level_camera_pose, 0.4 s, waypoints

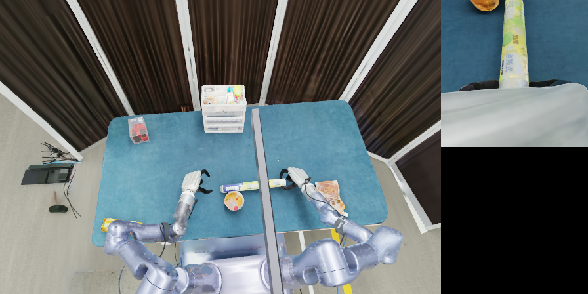R 276 1202 416, -69 72 -6, -7 2 100, 36, tips -3 93 116, -15 124 138, -22 84 85, -38 77 76, -54 79 68. L -68 1160 399, 74 66 13, -15 -3 99, 65, tips -5 82 128, 7 134 143, 19 82 84, 32 76 70, 49 80 63. Camera 1256, -1 89 45, 100 1 0
R569800354431572494493502600036t500500500i500500500m500500500r500500500l500500500 L483790350574566513485497599065t500500500i500500500m500500500r500500500l500500500

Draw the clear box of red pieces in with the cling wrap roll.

R566804358427567490493507599000 L490794352577563507487504599065
